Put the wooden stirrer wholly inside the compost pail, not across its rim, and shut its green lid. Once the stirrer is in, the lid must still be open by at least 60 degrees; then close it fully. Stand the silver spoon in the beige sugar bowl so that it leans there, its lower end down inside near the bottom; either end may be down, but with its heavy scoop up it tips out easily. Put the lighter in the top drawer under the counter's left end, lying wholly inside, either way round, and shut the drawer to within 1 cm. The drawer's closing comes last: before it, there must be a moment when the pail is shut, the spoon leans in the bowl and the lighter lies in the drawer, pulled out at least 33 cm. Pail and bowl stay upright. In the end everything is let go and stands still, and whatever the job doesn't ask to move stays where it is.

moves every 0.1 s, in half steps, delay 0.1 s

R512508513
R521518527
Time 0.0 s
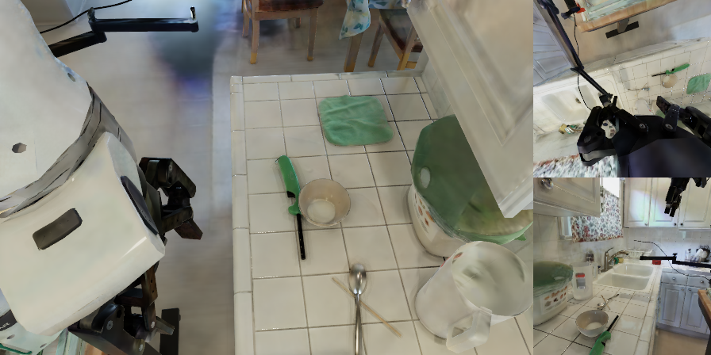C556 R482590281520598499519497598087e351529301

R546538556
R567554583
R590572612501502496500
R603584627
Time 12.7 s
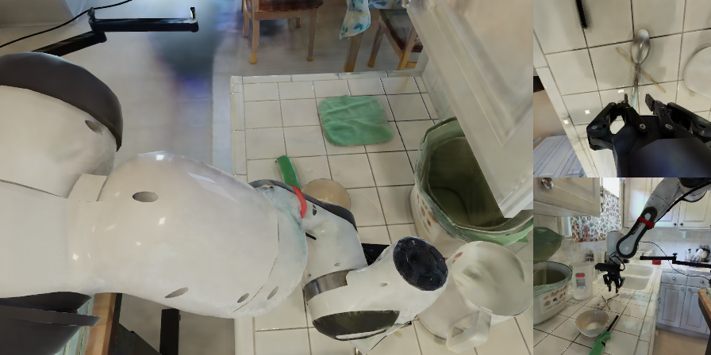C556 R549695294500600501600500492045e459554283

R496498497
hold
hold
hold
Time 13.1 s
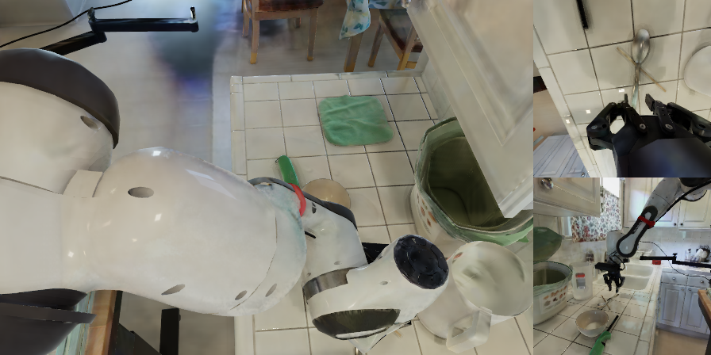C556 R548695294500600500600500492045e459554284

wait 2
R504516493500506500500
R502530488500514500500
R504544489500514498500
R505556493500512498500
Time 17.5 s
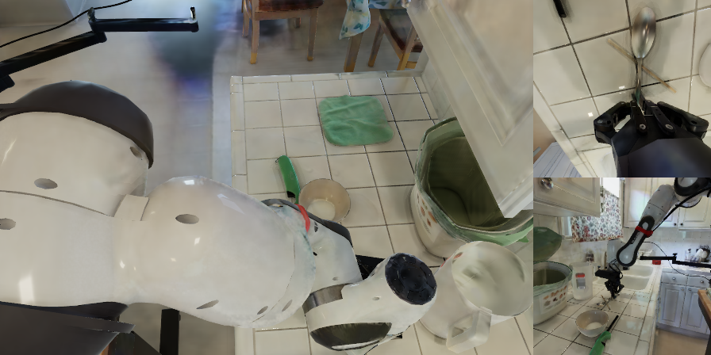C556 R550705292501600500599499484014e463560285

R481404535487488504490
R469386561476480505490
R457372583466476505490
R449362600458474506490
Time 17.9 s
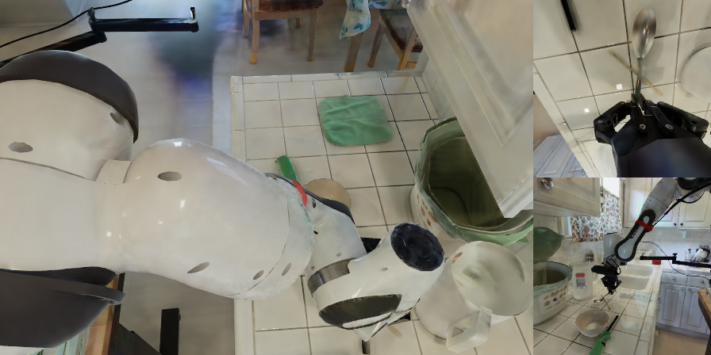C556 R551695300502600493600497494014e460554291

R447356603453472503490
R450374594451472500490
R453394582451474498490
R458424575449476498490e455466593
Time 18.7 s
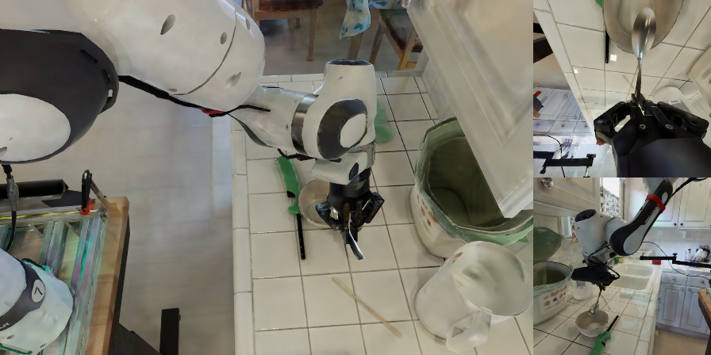C556 R544674334513587452597499524014e451546318

R501482496484498499490
R502484480492502500490
R501484476494504501490
R498482481496504501490
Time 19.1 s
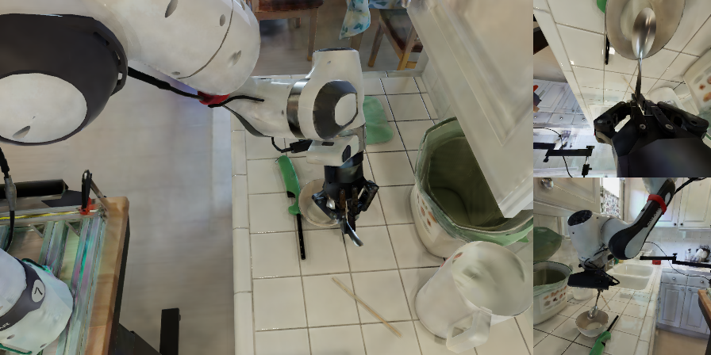C556 R544674335515584448597499526014e451547322

R495482487
R494484491
R495488495
R495490497
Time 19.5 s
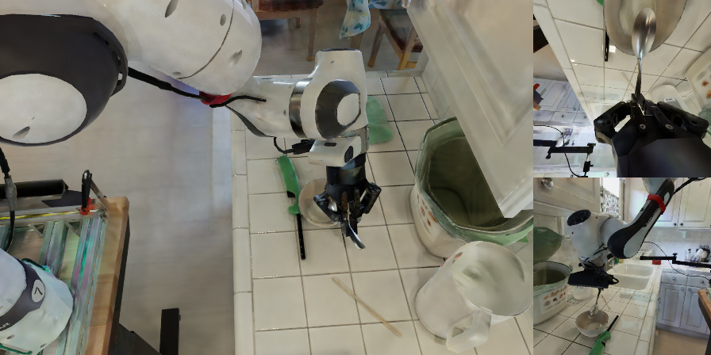C556 R545673334514583447597500525014e451547322

R494492499
R494494501
R494496501
R494498501
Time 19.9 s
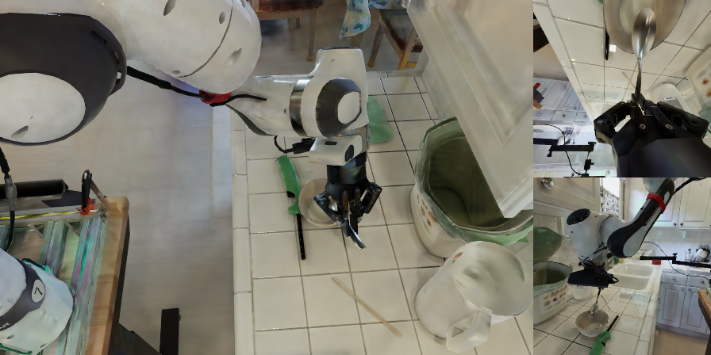C556 R545672334514583446597500525014e451546322

R494500499
R495502497
R495502497
R496502497
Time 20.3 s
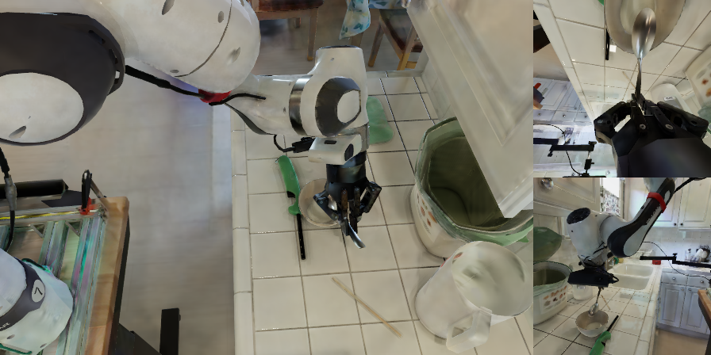C556 R544672333513583446597500524014e450546322

hold
hold
hold
hold
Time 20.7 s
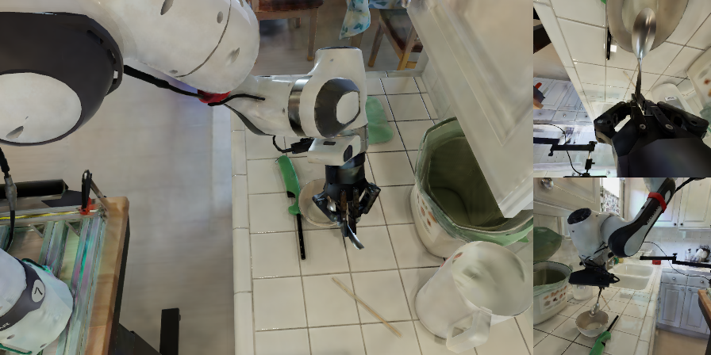C556 R544672333513583446597500524014e450546321

hold
R513502509500488500490
R524502513500478500490
R542506523500460500490
R555510529500448500490
R558520534500442500490
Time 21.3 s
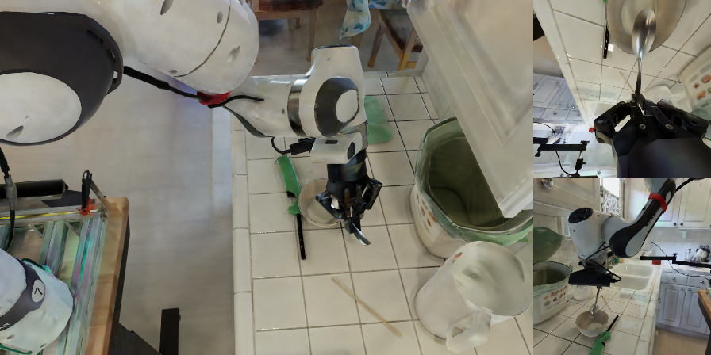C556 R548671336522583449592500539014e450546321

R558528536500440500490
R552540537500442502490
R546550536500446502490
R536560536500454502490
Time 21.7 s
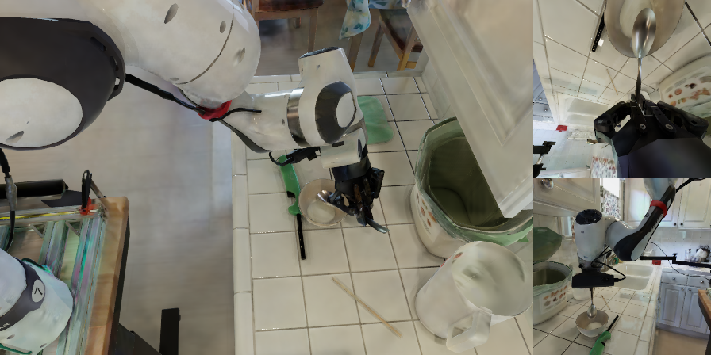C556 R555674341536583458577499564014e452547321

R528568534500462502490
R517568528500474502490
R509566524498484500490
R509556518498490500490
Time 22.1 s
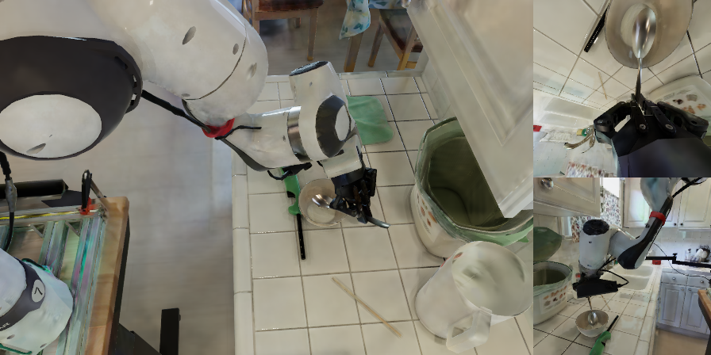C556 R555681346540584464567500574014e454550321

R511548516498494498490
R516534513
R518524512
R520518510
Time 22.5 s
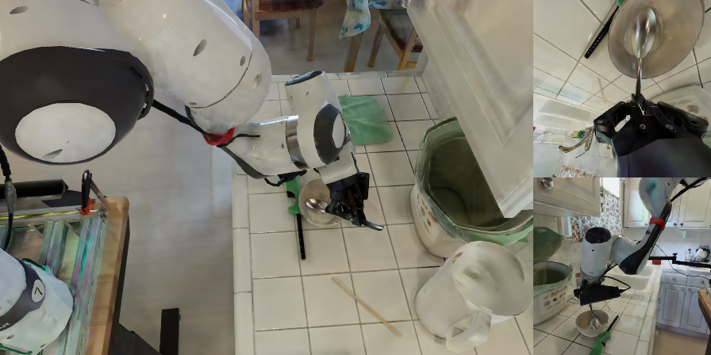C556 R554686346540585464565502576014e455552321

R523514509
R523514509
R521516508
R517516507
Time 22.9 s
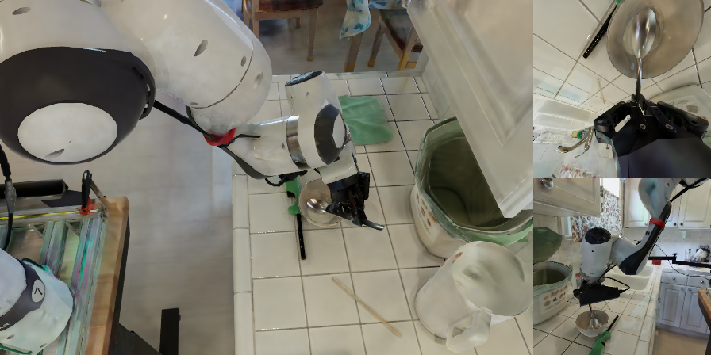C556 R555686347541584464565501576014e456553322

R511514504
R507508504
R504500501
hold
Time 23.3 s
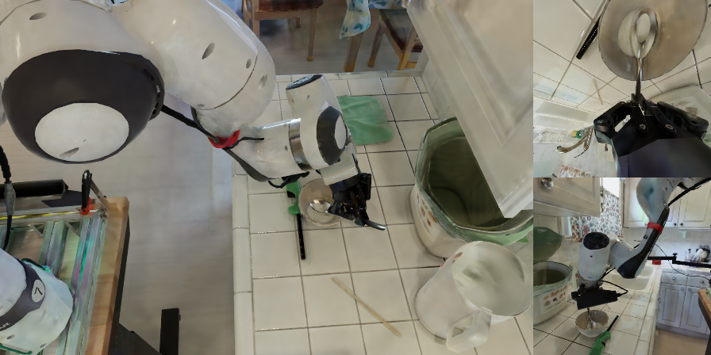C556 R557688348542583464565500576014e457555324

R498496498
R496496497
R496496497
R496498497
R496498497
R496498497
R496498497
R496498497
R496496499500500500520
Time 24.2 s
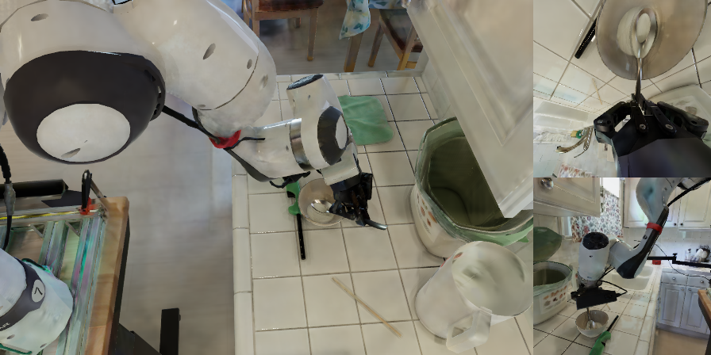C556 R557688348542583464565500576014e457555324

R496496499500500500520
R496496499500500500520
R496494499500500500512
R487480505
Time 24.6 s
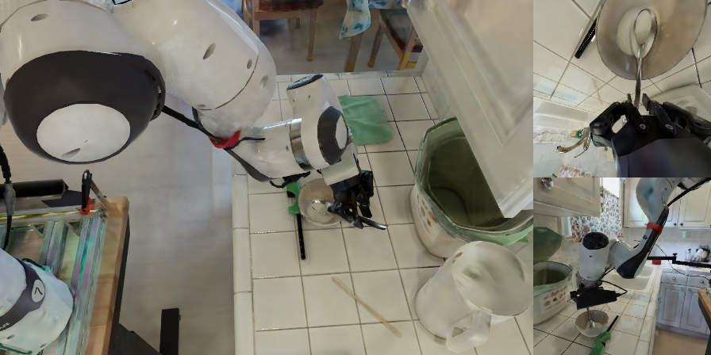C556 R557688348542583464565500576034e456555324

R479464512
R469448520500496502500
R462438525500494502500
R462446517501486504500
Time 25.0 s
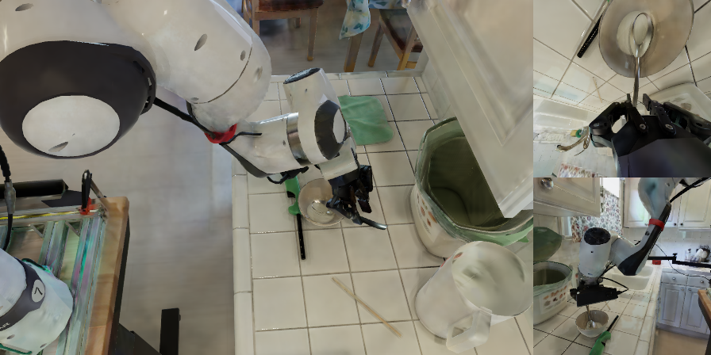C556 R555682350543583466564498577034e454551323

R464460505500478508500
R467476491502458511500
R471490482502442513500
R472498468503420517500
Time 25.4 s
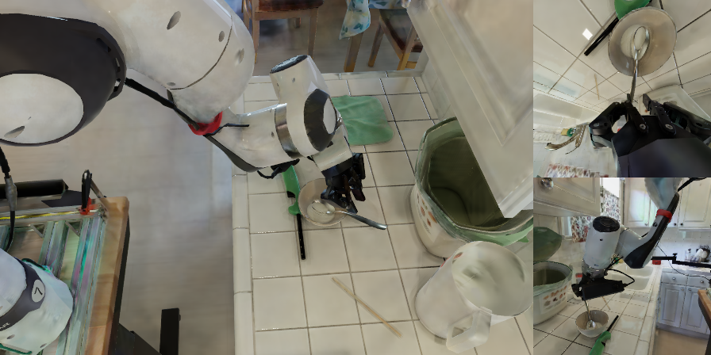C556 R551678352546585474550498586034e451545319

R471502460502406521500
R474502458500402520500
R479504461500402518500
R485504473497410516500
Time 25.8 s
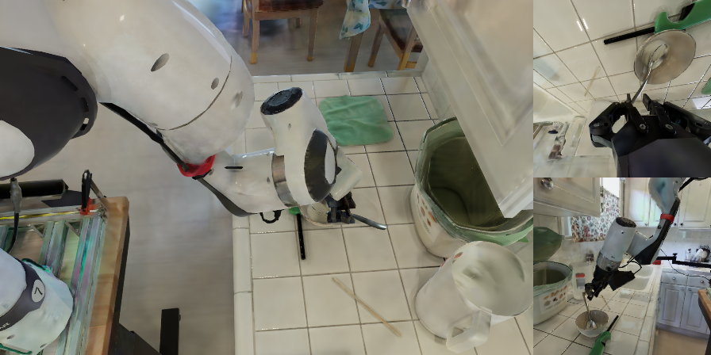C556 R547679346544590498505500600034e451543308

R490508480497416516500
R493514484497418516500
R497522485497418516500
R500528480497414516500
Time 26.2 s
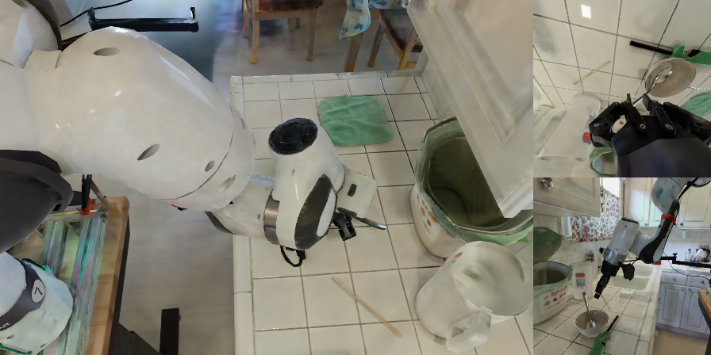C556 R544679341535593511465502594034e452544292

R503532476494410517500
R506534473493400517500
R509532473493394517500
R514534472491386515500e523590407
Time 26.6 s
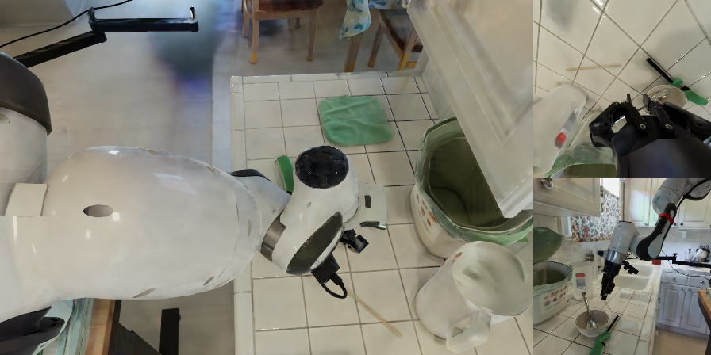C556 R541684335520597517425504566034e453551275

R516534473491380515500e526586432
R516536471487376512500
R514534470485374511500
R515534466484374507500
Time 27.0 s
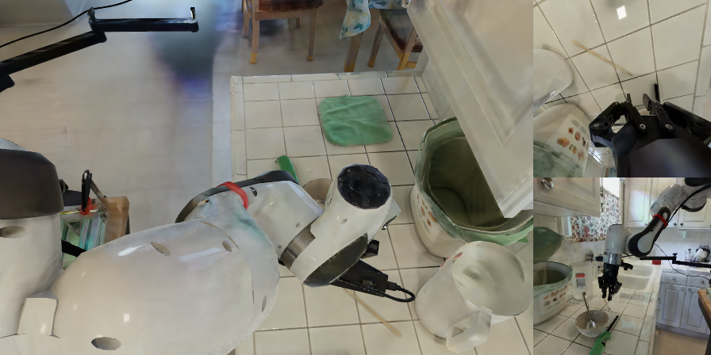C556 R540689328504599513400502509034e455559266

R516534460485374503500
R516532460486384499500
R516532462486394497500e514532493
R514524470491418496500e509522496
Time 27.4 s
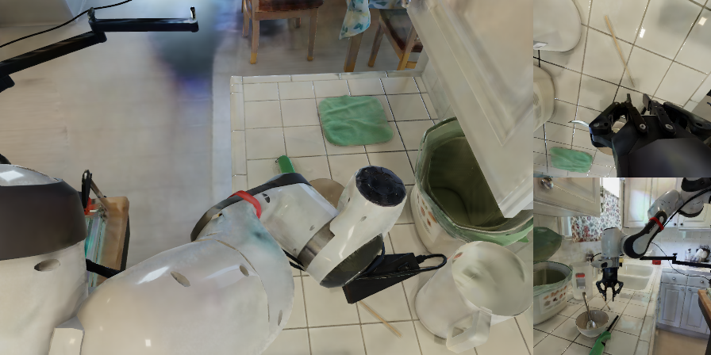C556 R539694322499600503414501450034e457564265

R513518474493436496500
R514512480496460499500
R513508488498478502500
R510506492500490502500
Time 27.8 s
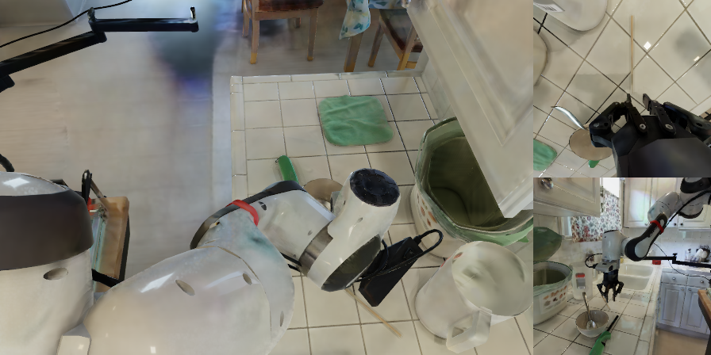C556 R540696320501600500429500430034e458565264

R509506494
R509506494
R509506494
R509506494
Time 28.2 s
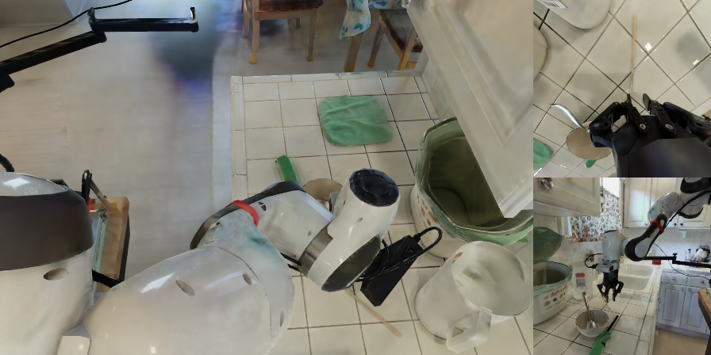C556 R540696320501600500431500428034e458565264

R511504496
R508502500
R505502503
R501500504
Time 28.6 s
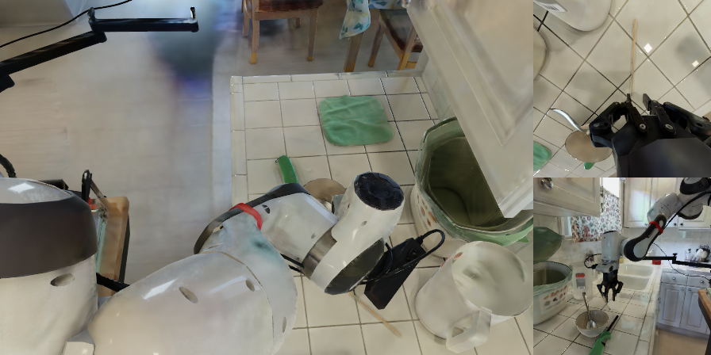C556 R541697319500600500431500428034e458566264

R499498504
R499496504
R499496504
R499496504
R498496502
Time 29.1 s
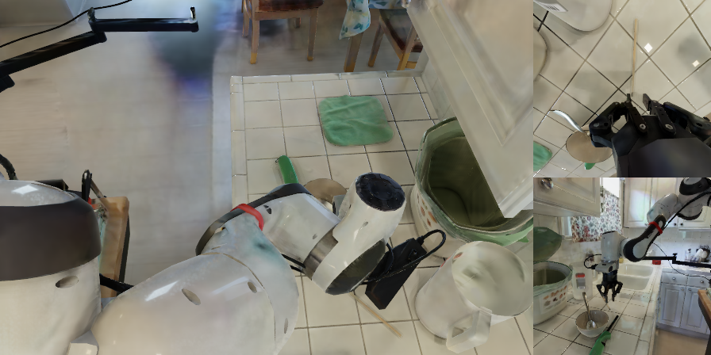C556 R541697319500600500431500428034e459567264

R498498502
hold
hold
hold
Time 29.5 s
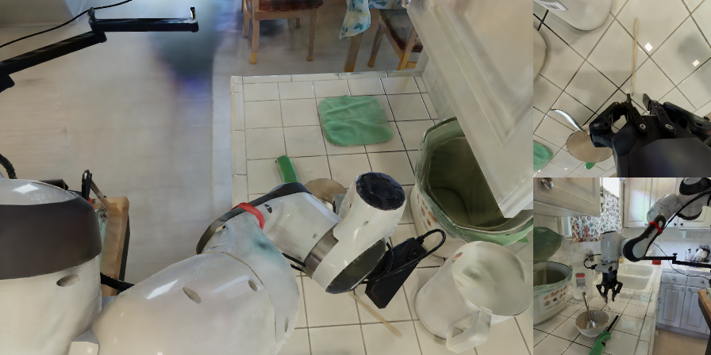C556 R541697319500600500431500428034e459567264

R502510498
R506524499
R506536501
R506548501
R506552501
R508554500
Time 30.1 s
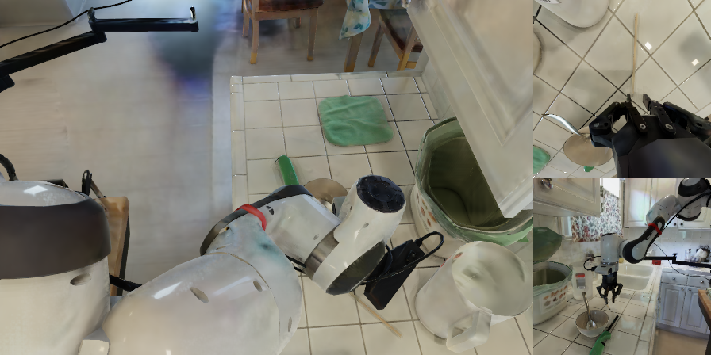C556 R541701319498600500430498428034e460569265

R512548500
R514544501
R516532501502498492500
R516524501502498492500
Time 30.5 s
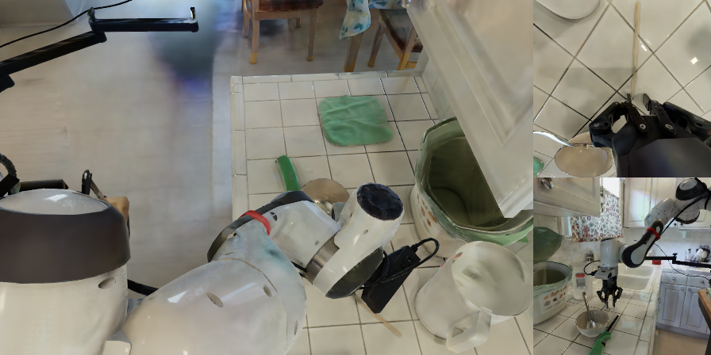C556 R540705319496600500430497428034e462572265

R514516501502498492500
R514514501502498492500
R514512501500498492465
R512514500500498492465
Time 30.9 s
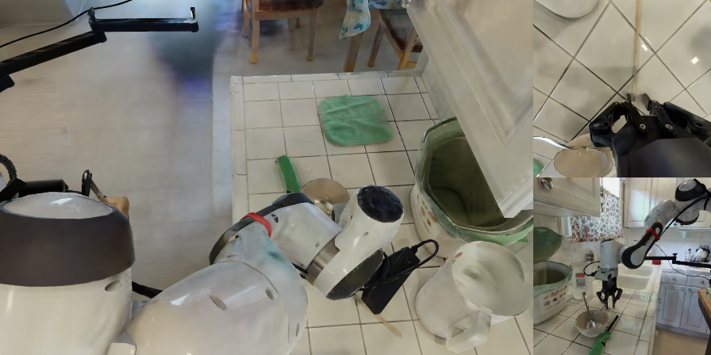C556 R541706319497600500430498428031e462573265

R508512500501500494469
R506510501501502496479
R500506498500502498490
R500506500
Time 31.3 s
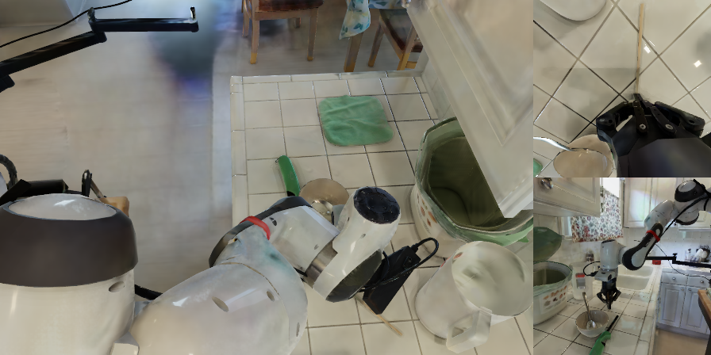C556 R542707320500600500431500427004e462573265

R498506500
R498506500
R498506500
R498506500
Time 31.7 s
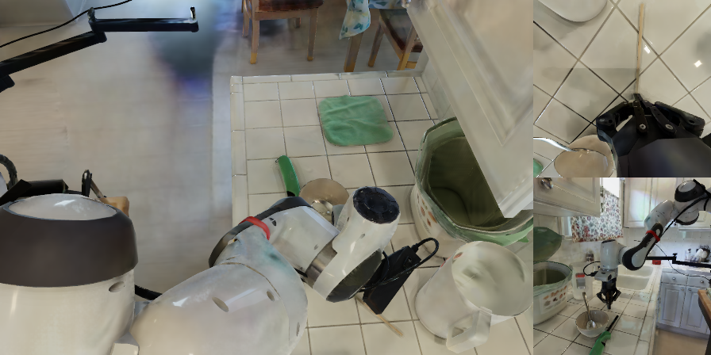C556 R542707320500600500431500428004e462573265

R498506500
R498506500
R498506500
R496506499
R496506499
R496506499
R496506499
R496506499
R496506499
R496506499
R496506499
R496506499
R496506499
R496506499
R496506499
R496488499
R496470499
R493446503500508500496
R491422504500514500496
R482406511500532502496
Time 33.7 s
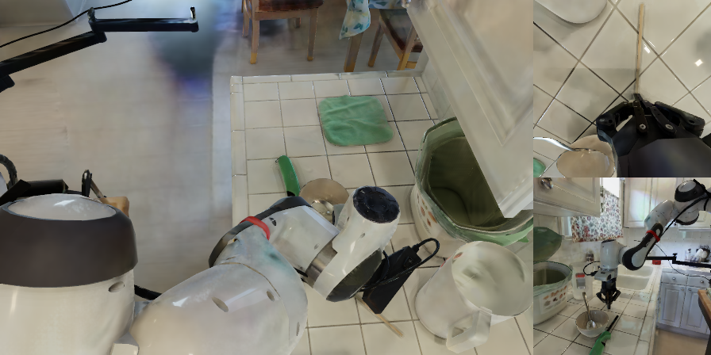C556 R543705320501600501429501430004e462572265

R469400512499546504496
R451390519497572505496
R438384526496590507496
R431372531496608507496
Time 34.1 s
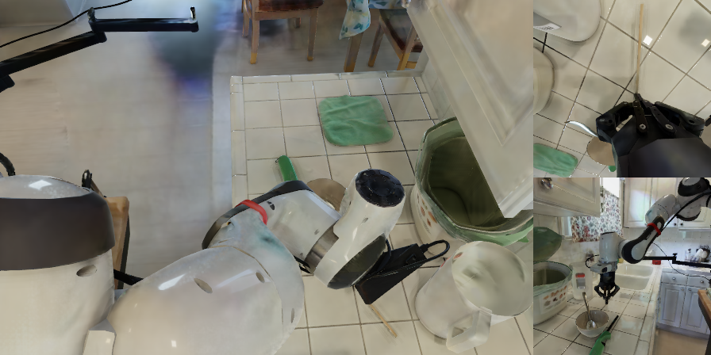C556 R543695325502600503410503456004e459565267

R428366534495618507496e431354568
R430364533493626507496e425354579
R436366532491628504496
R448370534491630504496
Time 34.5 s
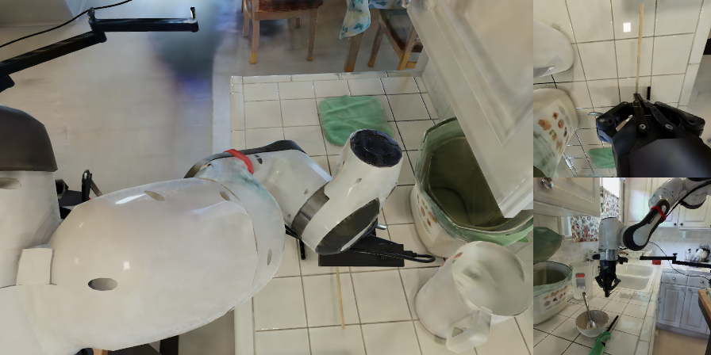C556 R537679333500600504402500518004e453551274

R454376538491630502496
R464388538498624500496
R471400535503618495496
R479412533510610482496e408412581
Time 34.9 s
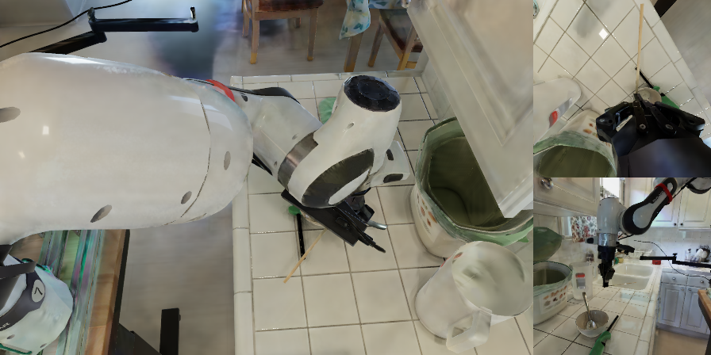C556 R537663341504600505433499575004e446539284

R484422527512602470496e401414586
R487432522510594461496
R488436518504590458496
R489440512500580459496
